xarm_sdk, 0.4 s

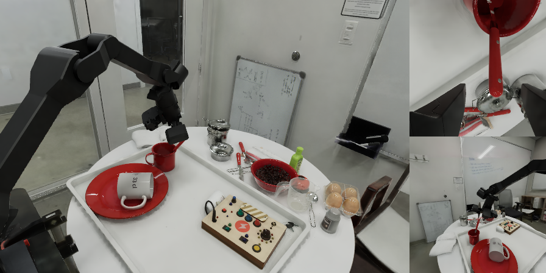R 539 193 187, 42 15 -90, 43 84 34, 43. Camera 73 -362 582, 64 59 -49, 70 -71 6
arm.set_servo_cartesian([539.4, 192.7, 187.5, 159.3, 16.7, 146.7])
arm.set_gripper_position(422)

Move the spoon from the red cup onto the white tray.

arm.set_servo_cartesian([559.3, 204.1, 155.8, 158.9, 12.9, 146.6])
arm.set_gripper_position(366)
